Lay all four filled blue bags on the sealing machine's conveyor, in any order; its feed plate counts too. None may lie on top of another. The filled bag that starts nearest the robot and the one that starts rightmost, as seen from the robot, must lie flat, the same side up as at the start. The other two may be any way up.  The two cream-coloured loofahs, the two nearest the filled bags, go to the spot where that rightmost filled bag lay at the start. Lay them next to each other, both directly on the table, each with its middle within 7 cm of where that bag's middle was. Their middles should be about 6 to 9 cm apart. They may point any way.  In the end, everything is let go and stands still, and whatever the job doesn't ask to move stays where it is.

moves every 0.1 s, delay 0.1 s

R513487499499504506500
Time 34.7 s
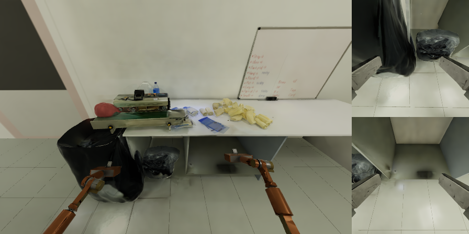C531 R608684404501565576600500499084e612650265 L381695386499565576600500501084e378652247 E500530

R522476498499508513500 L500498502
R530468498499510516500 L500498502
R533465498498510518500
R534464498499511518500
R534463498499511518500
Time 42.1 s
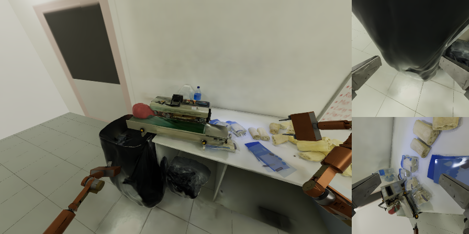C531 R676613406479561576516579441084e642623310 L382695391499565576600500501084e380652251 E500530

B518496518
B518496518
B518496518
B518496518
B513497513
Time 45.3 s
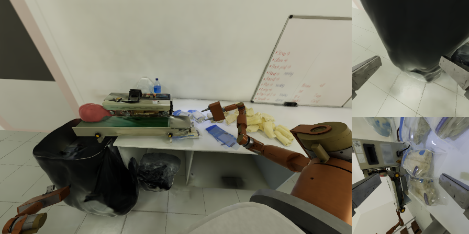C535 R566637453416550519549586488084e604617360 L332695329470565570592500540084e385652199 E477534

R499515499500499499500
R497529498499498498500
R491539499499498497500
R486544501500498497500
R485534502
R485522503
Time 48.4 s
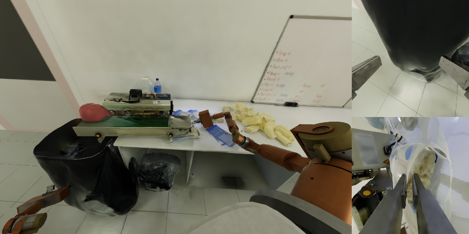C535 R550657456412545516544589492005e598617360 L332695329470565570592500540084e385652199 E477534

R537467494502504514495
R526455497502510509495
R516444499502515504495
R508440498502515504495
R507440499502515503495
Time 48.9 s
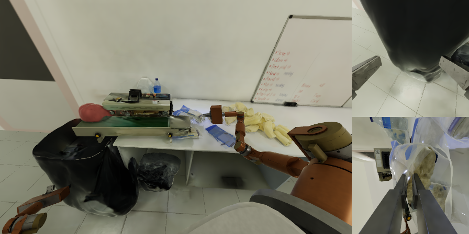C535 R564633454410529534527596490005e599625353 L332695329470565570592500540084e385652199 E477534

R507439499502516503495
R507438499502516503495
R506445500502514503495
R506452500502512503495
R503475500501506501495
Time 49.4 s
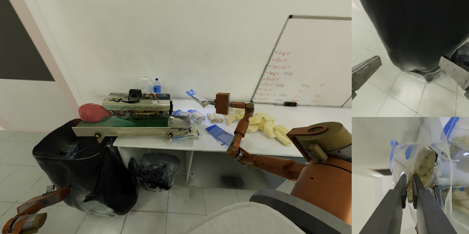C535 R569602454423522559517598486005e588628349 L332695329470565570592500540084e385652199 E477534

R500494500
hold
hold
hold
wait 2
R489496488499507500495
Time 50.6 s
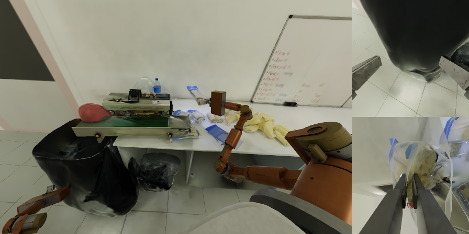C535 R557593439449524582512597479005e565637329 L332695329470565570592500540084e385652199 E477534

R464491459499522499496e454504441
R462492458499521499496e459500436
R460497456502518499496
R455499454505515500496
R455504458505512499496e506510452
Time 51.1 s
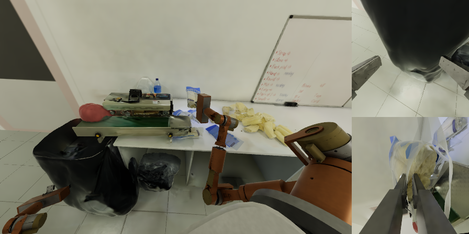C535 R536589417486523596503597477005e547640299 L332695329470565570592500540084e385652199 E477534

R450503461505509500496e515511476
R448503470507505498496
R443502476508501499496
R439503483505497500496e500501508
R438502490503495499496e494498519
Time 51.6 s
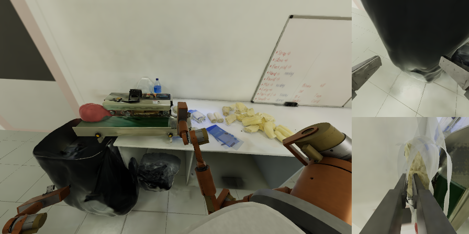C535 R507591400496512599499599488005e548643285 L332695329470565570592500540084e385652199 E477534

R438500495502494499496
R436499497502494500496
R436500497502494501496e485490529
R436500497502493500496e486489534
R438499499502494500496
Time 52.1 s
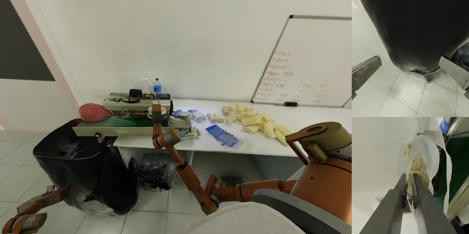C535 R473592397485508598500600492005e541639295 L332695329470565570592500540084e385652199 E477534

R437499498501494500496
R436499497501493500496e479480531
R436499497502493500496e481478537
R438498500503494500496
R438498499502494500496
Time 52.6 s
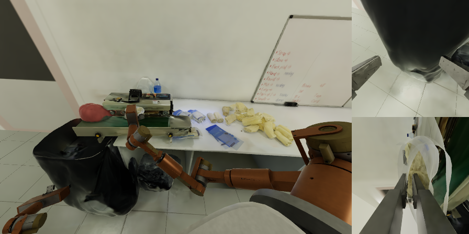C535 R438593397473506596501600494005e530629309 L332695329470565570592500540084e385652199 E477534

R447512503499495499496e477473520
R456525508497496499496e482475519
R475533514495498498496
R490539516493500497496
R495537513488500495496
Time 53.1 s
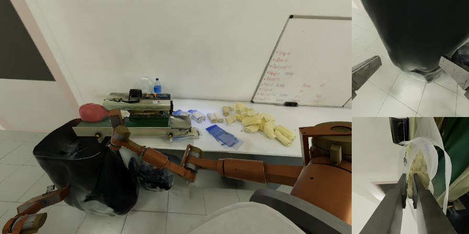C535 R415605400466511593504599489005e520617316 L332695329470565570592500540084e385652199 E477534

R497532510484500494496
R497527507484500495496
R498524505485500495496
R499512503492500497496e496490509
Re500497507
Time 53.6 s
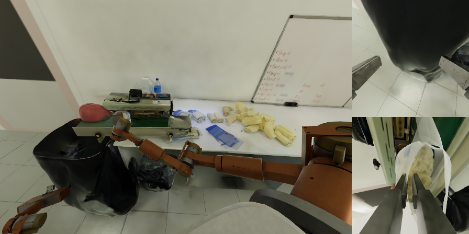C535 R414620405468538587513592464005e516612318 L332695329470565570592500540084e385652199 E477534

hold
hold
hold
R500500500500500500540
R500501500500500500540
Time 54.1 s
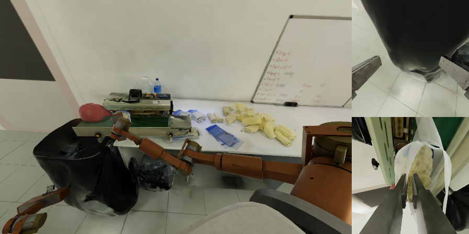C535 R414620405468539586513592463013e516612319 L332695329470565570592500540084e385652199 E477534

R506500484500500500536
R512498468500500500514
R521498464500501500500e517525488
R530498466501502500500e522527491
R545496485503505501500
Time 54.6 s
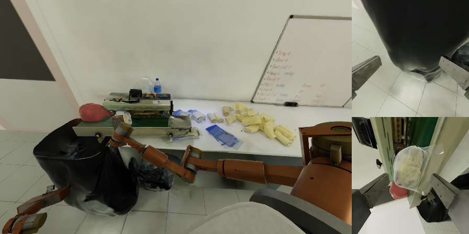C535 R421619392469539587512592463058e522619315 L332695329470565570592500540084e385652199 E477534

R558494503505507502500
R563495511505507501500
R563496511503507500500e539522516
R562496512500506500500e539517522
R562496515498504500500
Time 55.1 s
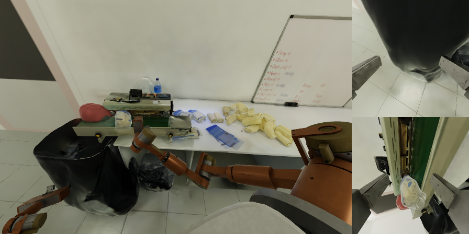C535 R452616394480532592507595468058e540633316 L332695329470565570592500540084e385652199 E477534

R562497515497503499500
R562498515497504499500
R561498515497504500500
R561497515497503500500e537508514
R562497515497504499500e537507512
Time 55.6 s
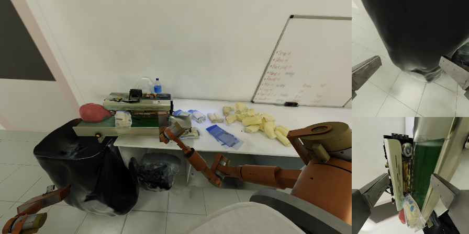C535 R485613402486537592505593463058e559640322 L332695329470565570592500540084e385652199 E477534

R562496516497504499500
R559498519497502499500
R558499524497500499500
R555500530497492499500e552502509
R551500535497485499500e565498509
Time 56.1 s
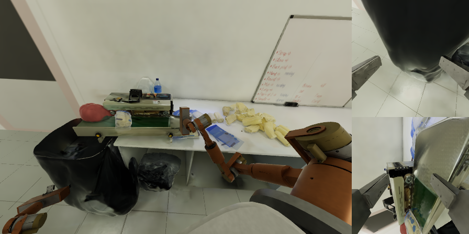C535 R517612413487543589506590457058e581642329 L332695329470565570592500540084e385652199 E477534

R551502538497484500500
R550503540497484499500
R549507540497485499500
R549511539498487499500
R549518537498491499500e545488494
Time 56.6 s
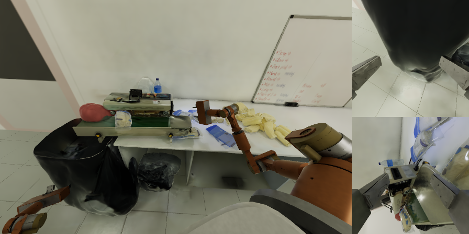C535 R542614433462548579521588457058e617636334 L332695329470565570592500540084e385652199 E477534

R548523536499495500500e531492490
R546527533499496500500
R546528533499496500500
R546527533499496500500
R546527533499496500500
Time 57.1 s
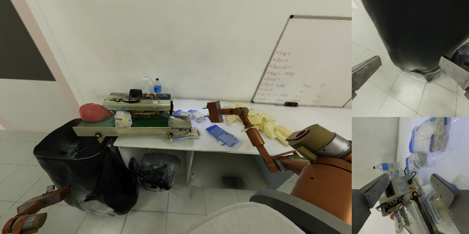C535 R567627452453550573527587458058e635630332 L332695329470565570592500540084e385652199 E477534

R540524530499497500500e506492506
R534521525499498500500e500495508
R518510513
R504502503
hold
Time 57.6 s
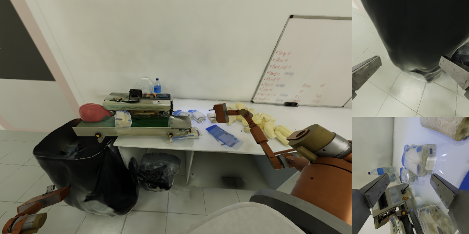C535 R584638464450551570530586458058e639626334 L332695329470565570592500540084e385652199 E477534

hold
hold
R497515499499500500526
R493530499499501499526
R491540505498502499506
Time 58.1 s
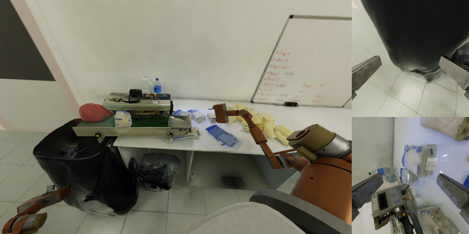C535 R583640465451551571529586458081e637627334 L332695329470565570592500540084e385652199 E477534

R491545511498502499500
R491534512
R491523512
R489511515502500501500
R488502517503500502500
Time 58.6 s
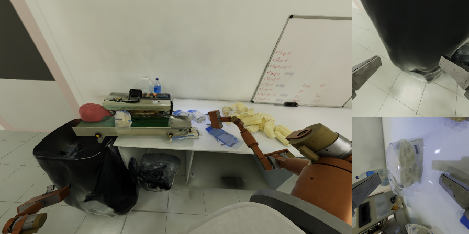C535 R579659470453553571530585456084e628630336 L332695329470565570592500540084e385652199 E477534

R487499518504500503500
R486498519504500504500
R487498517503500503500
R489498515503500502500
R494498508
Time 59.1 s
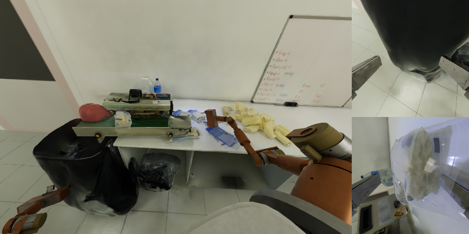C535 R572659480450546574526589462084e620630342 L332695329470565570592500540084e385652199 E477534

R498499502
hold
hold
hold
hold
R500501500499500500460
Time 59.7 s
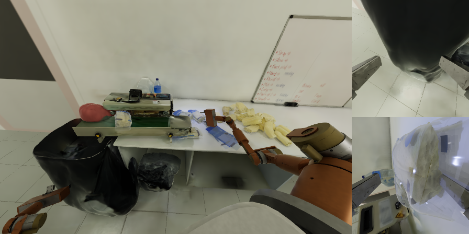C535 R571658481450545574525589463084e618630343 L332695329470565570592500540084e385652199 E477534

R500502500499500499460
R500502500498500499460
R501502500498500499460
R501502500498500498470
R501502500498500499487
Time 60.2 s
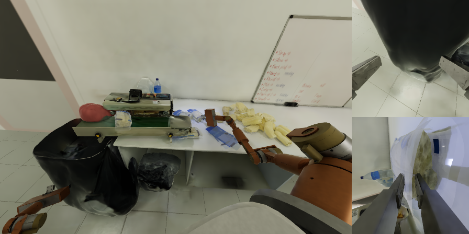C535 R571659481451547573526588461008e618629344 L332695329470565570592500540084e385652199 E477534

R501502500498500499500
R500503500
hold
hold
hold
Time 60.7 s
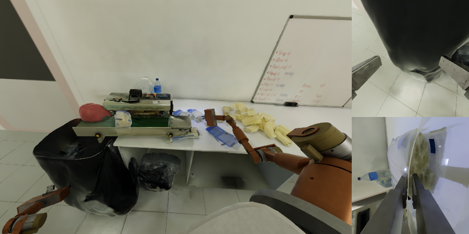C535 R571660481451549572527587459004e619629344 L332695329470565570592500540084e385652199 E477534

hold
R502484495501502500496
R502468489503503501496
R502456485506503503496
R504451483507504503496
R505450482507505503496
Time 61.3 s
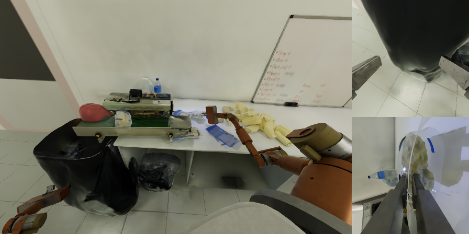C535 R571645476453543577523590463004e623630339 L332695329470565570592500540084e385652199 E477534

R504450482507505503496
R504450482507505503496e500508486
R504449482507505503496e496508489
R503449482506504503496
R503449483507504503496
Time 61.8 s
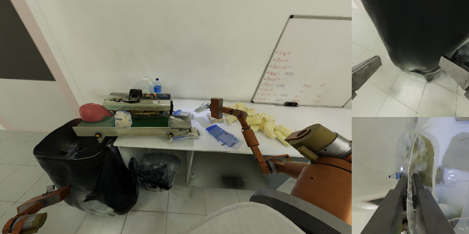C535 R573617466459530586514595473004e626634332 L332695329470565570592500540084e385652199 E477534

R503455485506504503496
R502461487505504503496
R501479493503502501496e491503500
R500496498
hold
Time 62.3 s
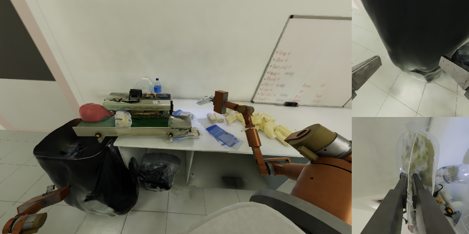C535 R574599460463521590509598481004e623635331 L332695329470565570592500540084e385652199 E477534

hold
hold
hold
R488496486499502500496
R475492471499503500496
R464490461499504500496
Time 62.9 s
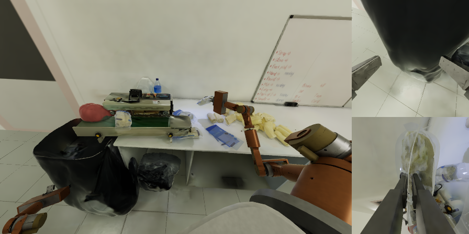C535 R572598456465522591508598480004e619637330 L332695329470565570592500540084e385652199 E477534

R460489455498505500496
R458488454499505500496
R459488454499505499496e444511490
R458490454499505500496e439509487
R457490454499506501496
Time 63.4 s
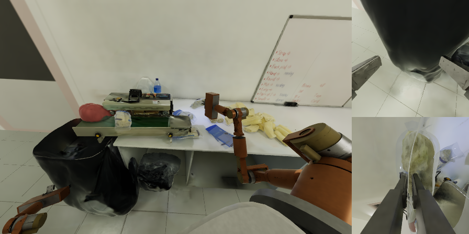C535 R551593432475525593507597476004e595644323 L332695329470565570592500540084e385652199 E477534

R457495454501510500496
R456497455505514501496
R451500458506512501496
R448502461505509501496
R444503468506505501496
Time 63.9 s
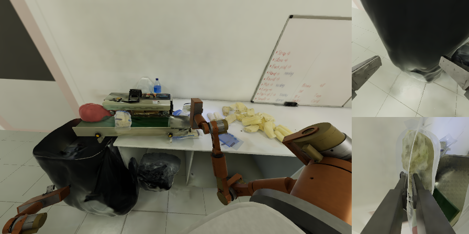C535 R527591409494519598501598481004e565647305 L332695329470565570592500540084e385652199 E477534

R441502474507501500496e490499492
R440503483505498500496e494497514
R439501491504497500496
R438501494503497500496
R436500496502496500496e478486524
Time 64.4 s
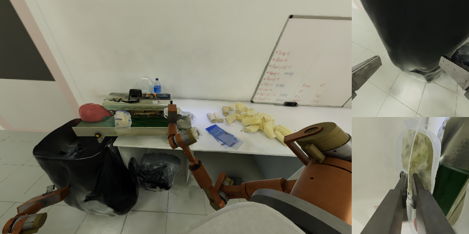C535 R494593399494510599500600490004e553644300 L332695329470565570592500540084e385652199 E477534

R437501498502496500496e479484533
R438499499503497500496
R437500498503496500496
R436500497502496500496e472476524
R449514502499497500496e479478527
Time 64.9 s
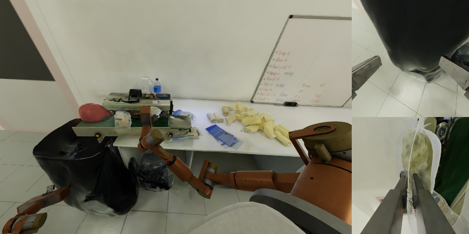C535 R459594397487506599500600494004e539636309 L332695329470565570592500540084e385652199 E477534

R461525508497498499496
R479535511493499498496
R493538511490500498496
R499535510485500498496e497493511
R500531508480500497496e494488516
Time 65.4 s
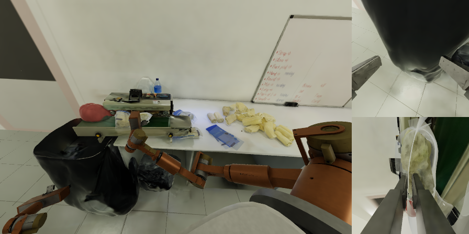C535 R445611401484519597503598481004e532629315 L332695329470565570592500540084e385652199 E477534

R499524507481500497496
R498520505484500498496
R500511502492500499496
R500502500e501498506
Re501498506
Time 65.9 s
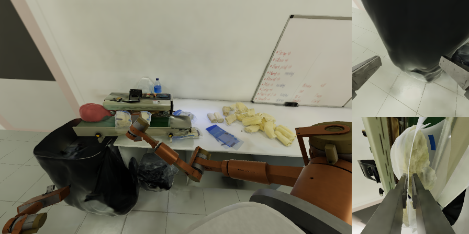C535 R445621404486544589507590456004e529624320 L332695329470565570592500540084e385652199 E477534

hold
hold
hold
R500500500500500500540
R500501500500500500540
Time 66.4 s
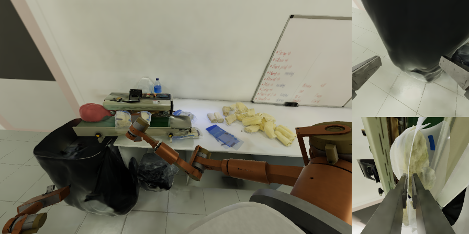C535 R445621404486544589507590456013e530625321 L332695329470565570592500540084e385652199 E477534

R503500484500500500536
R506497468500500500514e505507494
R513497463501501500500e511511495
R520496465
R538496487505501501500
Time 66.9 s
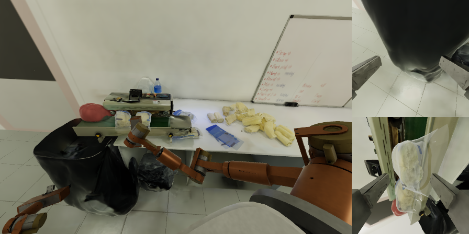C535 R449619391486543589506590457057e534628319 L332695329470565570592500540084e385652199 E477534

R554494508508503501500
R561495516507504501500e548520518
R559494516506503501500e550516521
R558494519502502500500
R558495520497501499500
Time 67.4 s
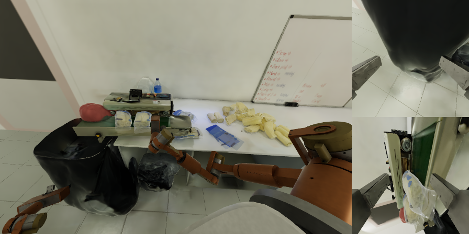C535 R477615395489532594502595468057e554638323 L332695329470565570592500540084e385652199 E477534

R558495521495501499500
R557495522495501499500
R556495523496501499500
R555496525496501500500e531503504
R552498529496494499500e543503504
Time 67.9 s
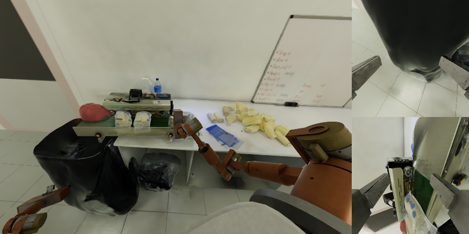C535 R508612407491540591503592460057e576641330 L332695329470565570592500540084e385652199 E477534

R550499532496488499500
R550500537497486499500
R548502539497485499500
R546505540497484499500
R543508542497483499500e562482503
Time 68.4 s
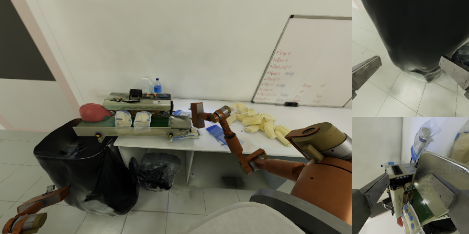C535 R533613426470546583516589456057e607637336 L332695329470565570592500540084e385652199 E477534

R538515545498484499500e550483501
R532520546498485500500
R527526547499486500500
R522530547499486500500
R520530547499485500500
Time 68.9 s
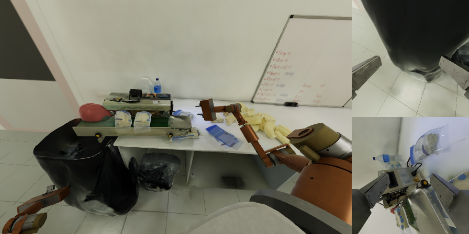C535 R550623451447549569531587462057e630627340 L332695329470565570592500540084e385652199 E477534

R519529548499485501500
R516524542498488501500e481486527
R513519535499490501500
R506509519500495501500
R501500505
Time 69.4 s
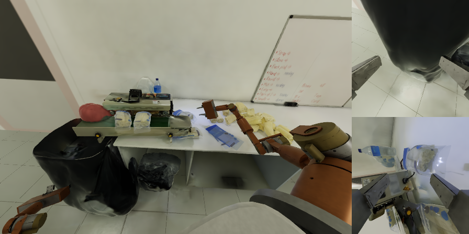C535 R558637472432551554540586469057e627619352 L332695329470565570592500540084e385652199 E477534

hold
hold
hold
R497515496499502499526
R496529493498504499526
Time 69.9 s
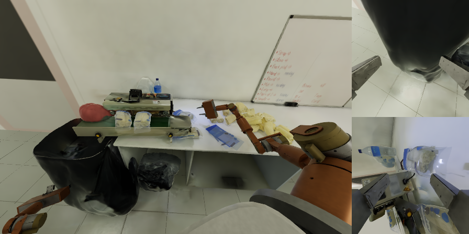C535 R558638472433550554539586469067e625619352 L332695329470565570592500540084e385652199 E477534

R492540499498504498507
R489545507499503498500
R487534510
R487522510
R486511511501500502500
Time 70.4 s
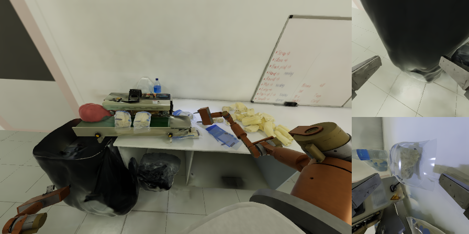C535 R554657474437553556540585465084e618623351 L332695329470565570592500540084e385652199 E477534

R484503513502500503500
R483499515503501504500
R481497516504500504500
R483498513503500503500
R486497512502500503500
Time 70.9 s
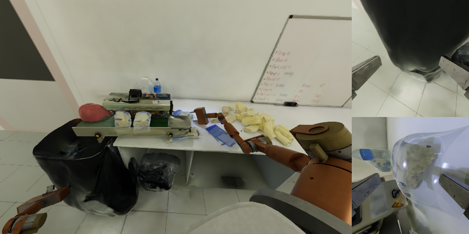C535 R545659482434547559535588469084e608622355 L332695329470565570592500540084e385652199 E477534

R492499506
R497499501
hold
hold
hold
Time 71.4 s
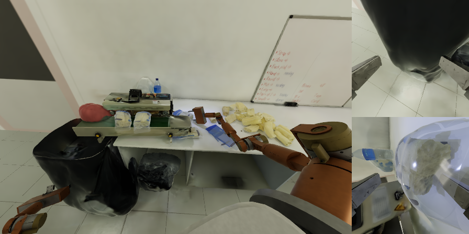C535 R542658484433545559533590470084e605621357 L332695329470565570592500540084e385652199 E477534

hold
R500501500500500500460
R500502500499500499460
R500502500498500498460
R501502501498500498460
R501502500499500498470
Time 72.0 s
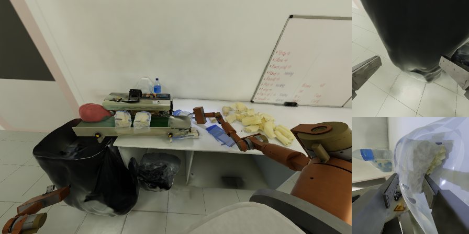C535 R542659484434546559534589469021e605621358 L332695329470565570592500540084e385652199 E477534

R500502500499500498487
R500503500
R500502500498500499500
hold
hold
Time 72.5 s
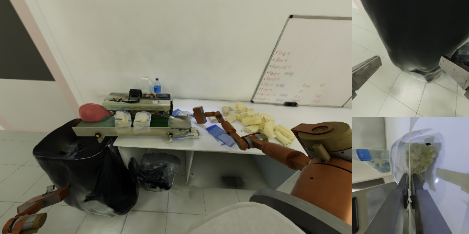C535 R542659484435550558537587467002e605620359 L332695329470565570592500540084e385652199 E477534

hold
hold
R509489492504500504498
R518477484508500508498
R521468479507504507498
